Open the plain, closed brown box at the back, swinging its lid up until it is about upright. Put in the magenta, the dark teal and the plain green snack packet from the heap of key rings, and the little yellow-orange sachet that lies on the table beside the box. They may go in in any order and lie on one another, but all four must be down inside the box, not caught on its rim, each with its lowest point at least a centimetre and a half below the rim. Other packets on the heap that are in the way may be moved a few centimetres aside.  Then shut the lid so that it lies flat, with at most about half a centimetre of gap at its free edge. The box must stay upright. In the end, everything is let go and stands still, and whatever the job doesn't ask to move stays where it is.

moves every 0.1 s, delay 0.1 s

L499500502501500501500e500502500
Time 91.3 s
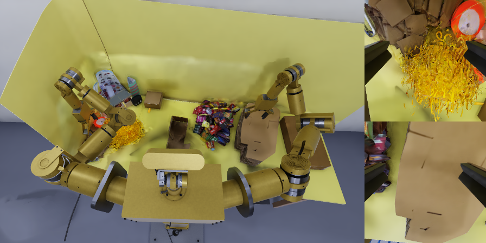C561 R612761403496600504600504497092e652711366 L375762387498600502501498600091e426711376

L497500509503502502500e500506498
L494500517506504504500e498511497
L492499524509506507500e498518494
L492498530510509509500e498523491
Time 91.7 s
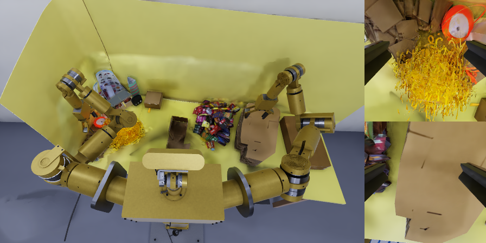C561 R612761403496600504600504497092e652711366 L373762392494599509505491599091e425714375

L496496534511512510500e497526489
L503494536512516511500e497528487
L512493537512519511500e497529484
L523494534510522511500e497530482
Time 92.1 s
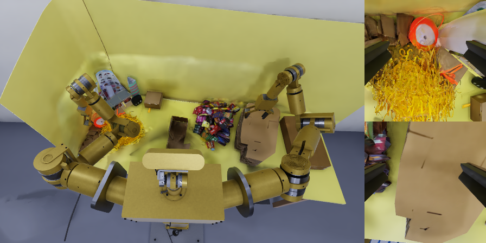C561 R612761403496600504600504497092e652711366 L374759408484594530527475593091e424725370

L535496530508525511500e497530480
L547499524506527510500e497528479
L556505514504528509500e498527477
L561511504502528508500e499525476
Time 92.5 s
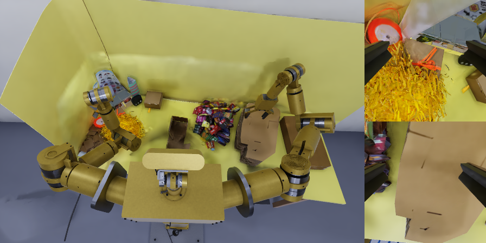C561 R612761403496600504600504497092e652711366 L391757421486587547563471572091e422737362

L562516495500528507500e499523477
L560518487499526506500e499520478
L554519482498523504500e499516481
L545517480497519504500e500512484
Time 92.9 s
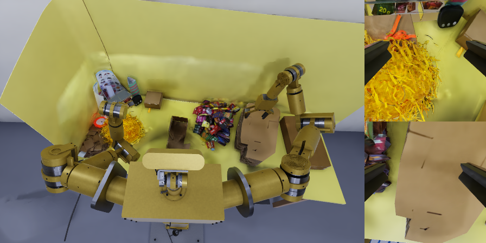C561 R612761403496600504600504497092e652711366 L417763418498586551588478541091e422746353

L532514483497513503500e500508488
L519508489498508501500e500505493
L507503495500503500500e500502497
hold
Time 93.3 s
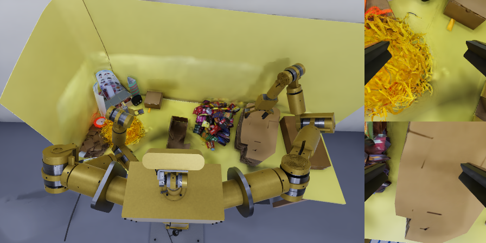C561 R612761403496600504600504497092e652711366 L429768412503587548595482526091e421749348

hold
hold
hold
L502498504500502501500e499498503
L507495512501505503500e496496508
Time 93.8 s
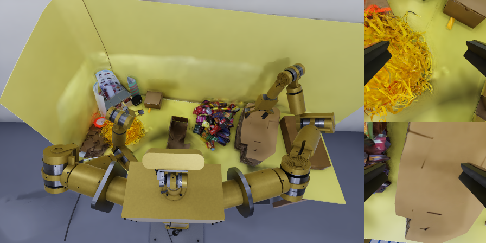C561 R612761403496600504600504497092e652711366 L429768411504587548595482525091e421749349

L514491522503509505500e492494514
L520490530504512507500e488491519
L523491534503513508500e485487523
L524495533501514509500e483483527
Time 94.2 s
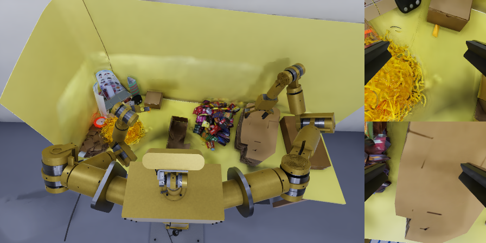C561 R612761403496600504600504497092e652711366 L438765421505586551599488509091e418746354

L522501531500515509500e480481527
L518507528497513508500e479479527
L512512524494510506500e479477527
L505515520493507504500e479477524
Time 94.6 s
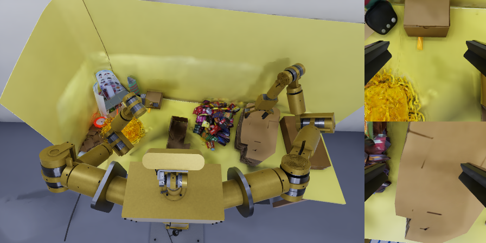C561 R612761403496600504600504497092e652711366 L450768432507588547599499487091e411738366

L500516515493504503500e479478521
L496515512493501502500e481479518
L494512509493500501500e485481514
L493508507494499500500e489486510
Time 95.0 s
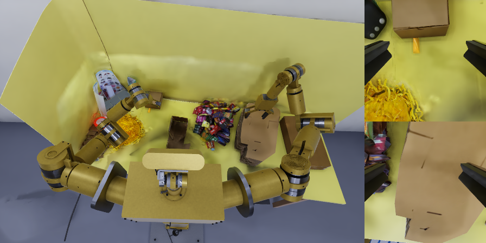C561 R612761403496600504600504497092e652711366 L452775437506593536598501481091e403729374

L495504504497499500500e493492506
L497501502e497497502
hold
hold
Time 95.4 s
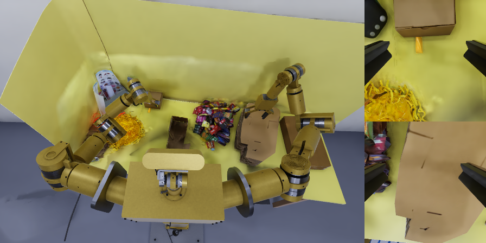C561 R612761403496600504600504497092e652711366 L450777439506595532598500482091e401726376

hold
hold
L499504501499500500484
L499508503497501500484
L499510503497501500472
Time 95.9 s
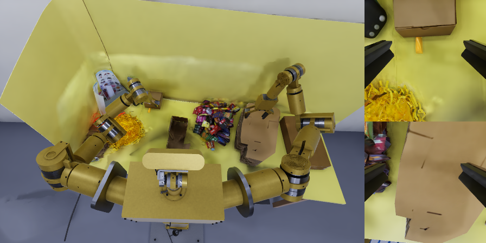C561 R612761403496600504600504497092e652711366 L450778439506595531598500482081e401726377

L498509503497500501483
L498510502497500501474
L499509503498501500484
L499509503497501500474
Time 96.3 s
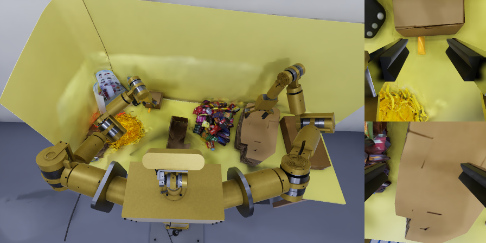C561 R612761403496600504600504497092e652711366 L449782441505596527598500481047e401724377

L498510502497500501484
L498509503497500501475
L499509503497501501484
L500507505498501500482
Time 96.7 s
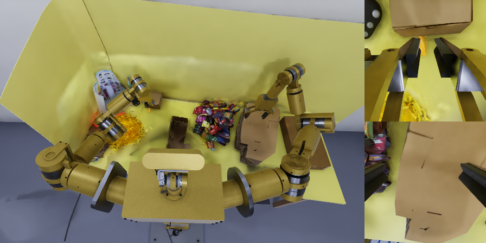C561 R612761403496600504600504497092e652711366 L448787442504597522598500480014e402723378

L501506507498500500492
L501504510
L502501512
L502500510
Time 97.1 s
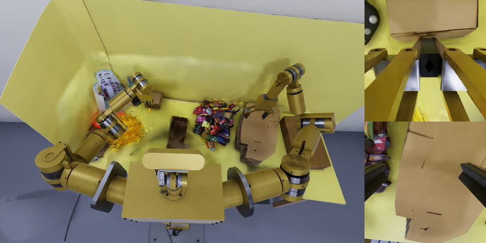C561 R612761403496600504600504497092e652711366 L449789445504598520598500480000e404720378

L502500508
L501500507
L501499505
L501499504
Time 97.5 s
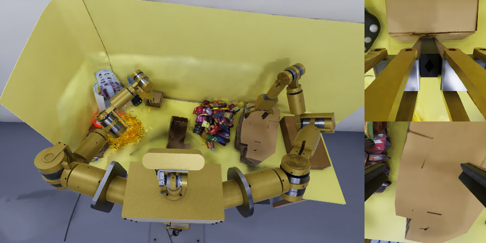C561 R612761403496600504600504497092e652711366 L449789448504598519598500480000e406717379

L502500505
L502500504
L502500503
L501496500
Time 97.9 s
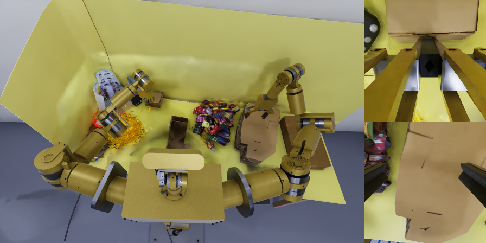C561 R612761403496600504600504497092e652711366 L449789448504598518598500481000e407716379

L500491497
L500489495
L499489495
L499489494
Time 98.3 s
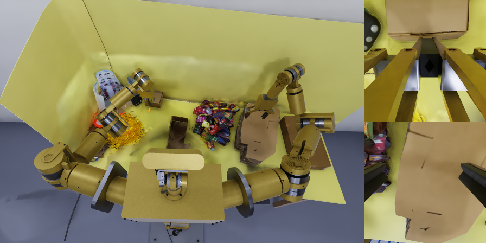C561 R612761403496600504600504497092e652711366 L450786447504598520598500479000e406716380

L499489494
L500493497
L500497500
L500500501
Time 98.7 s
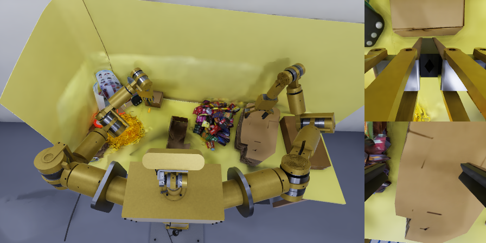C561 R612761403496600504600504497092e652711366 L450782445504598520598500479000e405716380

L500502501
L500502501
L500502501
L500502501
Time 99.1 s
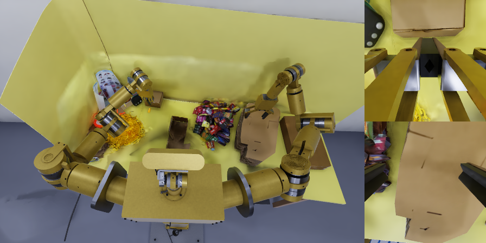C561 R612761403496600504600504497092e652711366 L450782446504598520598500479000e405716380

L500502502
L500502502
L501502501
L500502501
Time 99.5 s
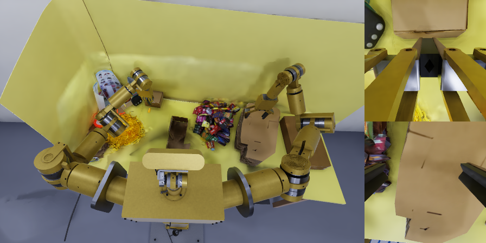C561 R612761403496600504600504497092e652711366 L449783447504598520598500480000e405715380

L500502501
L500502501
hold
hold
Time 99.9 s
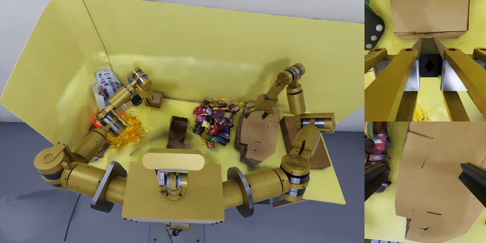C561 R612761403496600504600504497092e652711366 L449784447505598520598499480000e405715380

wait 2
L501501501
L501502502
L500502501
L500502501
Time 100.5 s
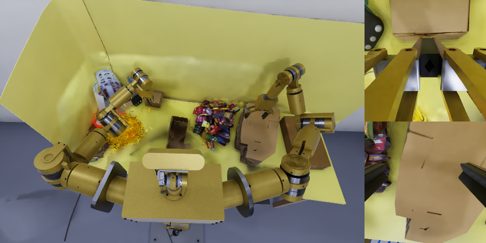C561 R612761403496600504600504497092e652711366 L449785447505598520598500480000e406715380

L500502501
L500502501
L500502501
L500502501
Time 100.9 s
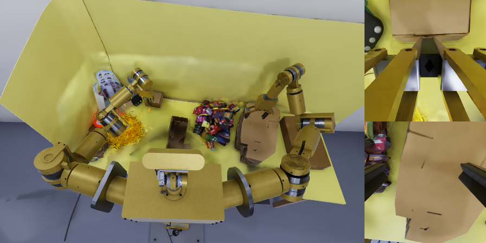C561 R612761403496600504600504497092e652711366 L450785448505598520598499480000e406715380

hold
L500502500
L500502500
L500502501
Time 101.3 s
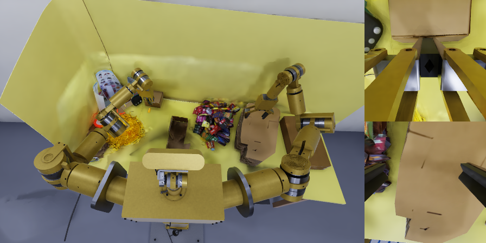C561 R612761403496600504600504497092e652711366 L450786448505598520598499480000e406715380

L500502501
L500502500
hold
hold
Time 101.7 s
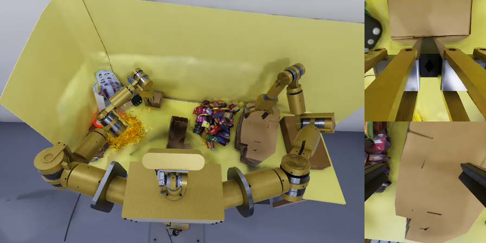C561 R612761403496600504600504497092e652711366 L450786449505598520598499480000e406715380

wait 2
L500500503
L501499505
L501497505
L501496504
L501492504
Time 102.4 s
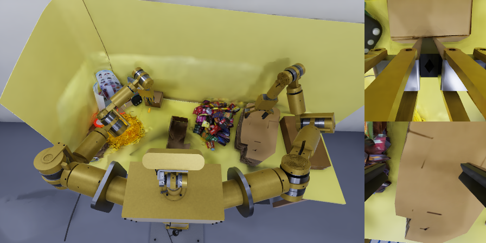C561 R612761403496600504600504497092e652711366 L450787449504598519598500480000e408714380

L501488503
L502486503
L501486504
L501486504
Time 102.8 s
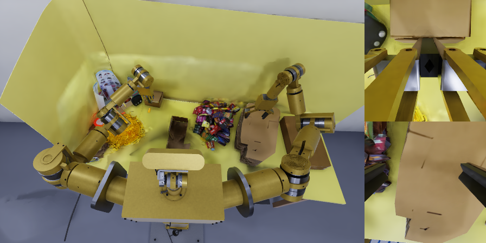C561 R612761403496600504600504497092e652711366 L449783450504598519598500480000e408710381

L502486504
L502486505
L502486506
L501486505
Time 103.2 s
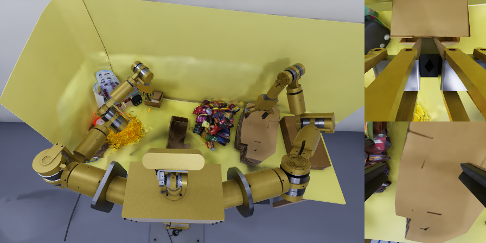C561 R612761403496600504600504497092e652711366 L450777451504598519598500480000e410706381

L501486503
L501488499
L500489495
L500494497
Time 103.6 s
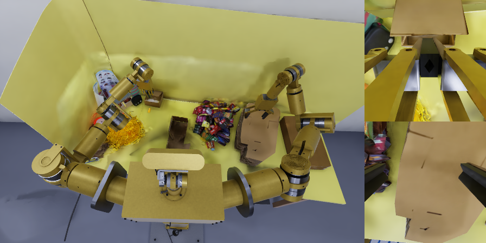C561 R612761403496600504600504497092e652711366 L450772452504598520598500479000e411703382

hold
Le495499501
Le495499501
L497499501
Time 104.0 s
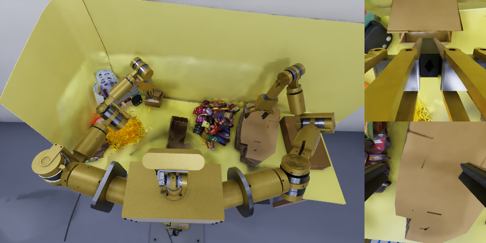C561 R612761403496600504600504497092e652711366 L451771451504598519598500479000e410703382

hold
hold
hold
hold
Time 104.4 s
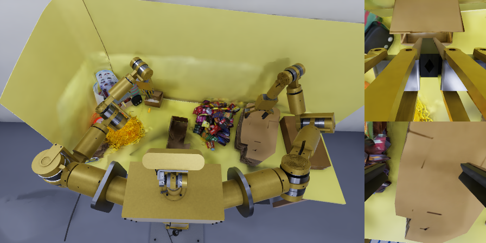C561 R612761403496600504600504497092e652711366 L451771451504598520598500479000e410702382

hold
hold
L501504497505500499500
L502508495511499498500
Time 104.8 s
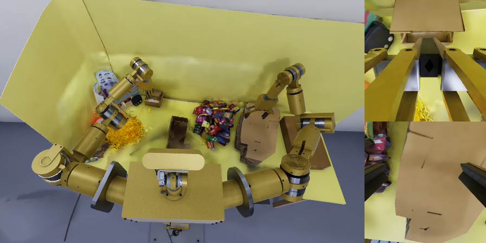C561 R612761403496600504600504497092e652711366 L451770451505597522598500479000e408705382

L500515493511499498500
L500516492510499498500
L500516497507500499500
L500516501504501500500
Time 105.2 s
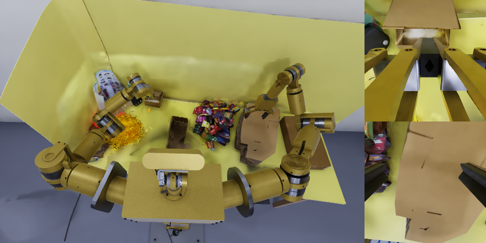C561 R612761403496600504600504497092e652711366 L452774450508592537598499481000e399720379

L500514504504500500500
L500513505503500500500
L500513504503500500500
L500513505504500499500
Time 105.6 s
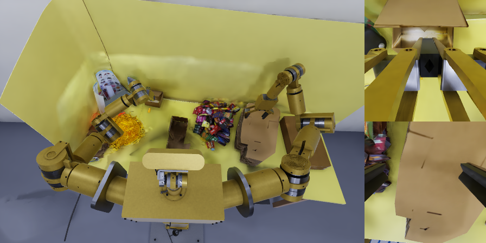C561 R612761403496600504600504497092e652711366 L453779452509590543598500481000e397726377

L500514504503500499500
L500514504503500500500
L500512501
L498511498501500500500
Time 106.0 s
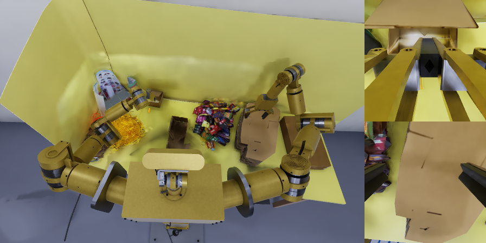C561 R612761403496600504600504497092e652711366 L453784454510588547598499481000e395731374

L497507493
L496505488499500500500
L496503487498500500500
L496502488498500501500
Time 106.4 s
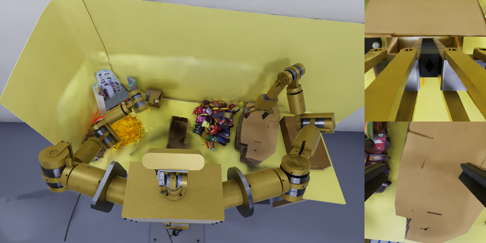C561 R612761403496600504600504497092e652711366 L452786451509587548598500481000e393734373

L499501493
L501500498
L501496502502500499500
L500491506505500499500
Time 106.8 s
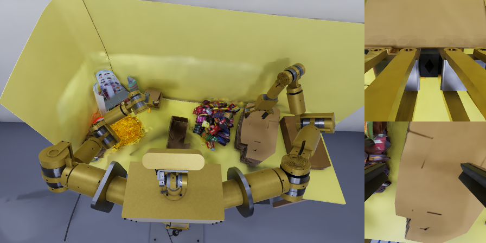C561 R612761403496600504600504497092e652711366 L451786449509588547598500481000e392735372

L500489505506500499500
L500489503506500499500
L500488502506500499500
L500488500506500499500
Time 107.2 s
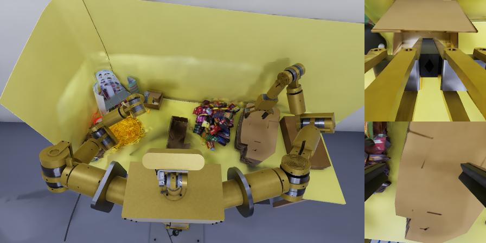C561 R612761403496600504600504497092e652711366 L451781451511583555598499482000e390736371

L501489501505501499500
L501489502505501500500
L500488505504500500500
L501490506502500499500
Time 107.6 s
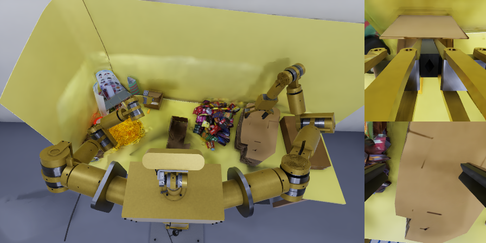C561 R612761403496600504600504497092e652711366 L452776452512578561598500481000e389738370

L501491507
L501490509
L502489510
L502490510498500501500
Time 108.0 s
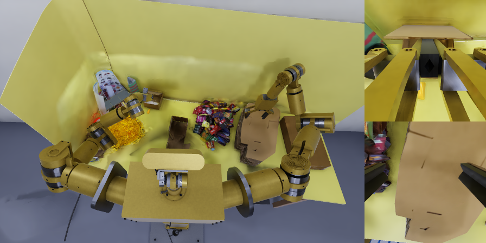C561 R612761403496600504600504497092e652711366 L451772455512577562598500482000e389735372

L502491510
L503490511498500500500
L502492511497500500500
L502491512497500500500
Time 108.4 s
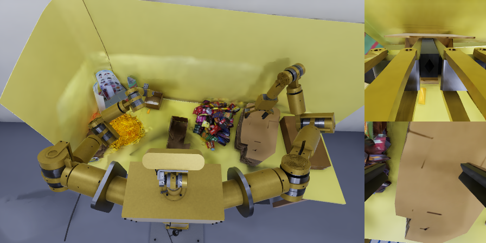C561 R612761403496600504600504497092e652711366 L452769460511580559598500482000e392729376

L502492512496500501500
L503493512497500501500
L503494508
L502496506499500500500
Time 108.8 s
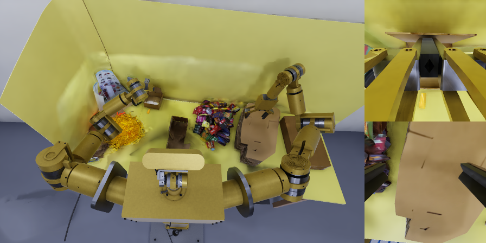C561 R612761403496600504600504497092e652711366 L453766464510583556598500482000e396723379

L502498508498500500500
L501497507
L501497507498500500500
L502498507
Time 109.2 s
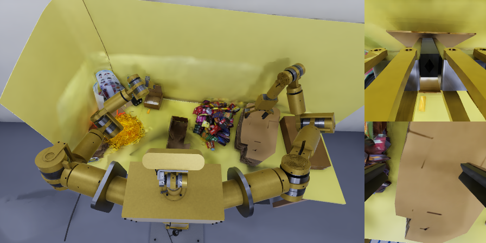C561 R612761403496600504600504497092e652711366 L453766467510584554598500482000e398719380

L502497506
L500499503
hold
L500497498500500501517
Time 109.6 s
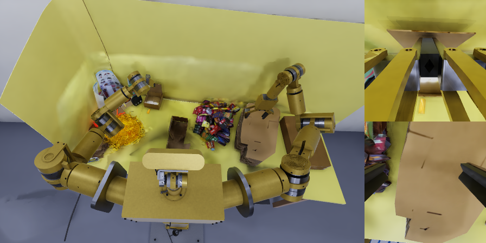C561 R612761403496600504600504497092e652711366 L453765469510584553598500482000e399717381

L500495495500500501517
L500493495500501500531
L500493495500501500519
L499493495500500500528
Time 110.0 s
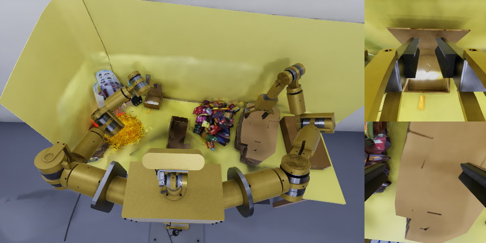C561 R612761403496600504600504497092e652711366 L454763467510584553598500481026e399716381

L500493495500500500519
L500493496500500500528
L500493496500500500519
L500496498500500500511
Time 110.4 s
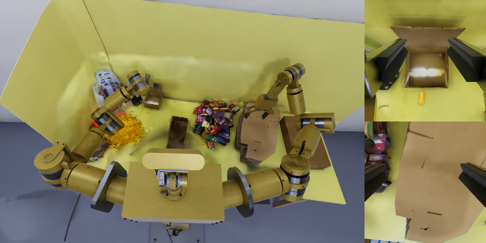C561 R612761403496600504600504497092e652711366 L454760465509585553598501481059e399716381

hold
hold
hold
L504500498500502500500e500500500
L515502495499507501500e502498500
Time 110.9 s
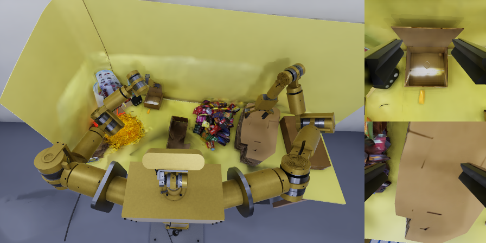C561 R612761403496600504600504497092e652711366 L454759465510585552598501481065e399715381

L528506491499514503500e504495501
L540508486499520504500e506493501
L549510481499525505500e509490501
L555511475499528505500e511488501
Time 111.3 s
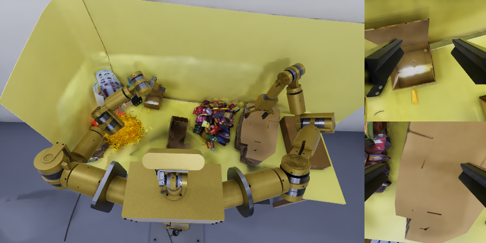C561 R612761403496600504600504497092e652711366 L467762459518586547590504457065e401713382

L557513469500530505500e512487501
L557514465500532505500e513486500
L555515462500532504500e515485500
L551514462500530503500e515485499
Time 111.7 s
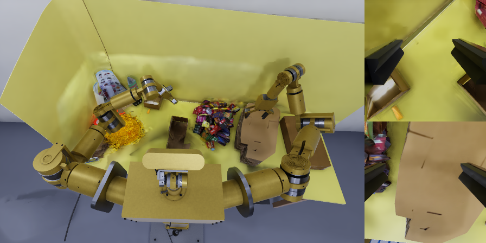C561 R612761403496600504600504497092e652711366 L493769444532588534559509420065e406708382

L546514463501528503500e515485499
L541511465502526501500e513486499
L536510468502524500500e511488498
L529508475502519500500e512489498
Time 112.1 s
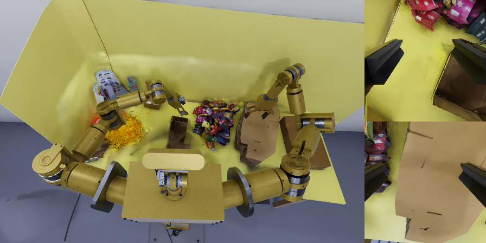C561 R612761403496600504600504497092e652711366 L512774427542589519519512403065e412702381

L525506479502516499500e510490498
L520504484502513499500e507492498
L513503490502509499500e506494499
L508501495501505499500e503496499
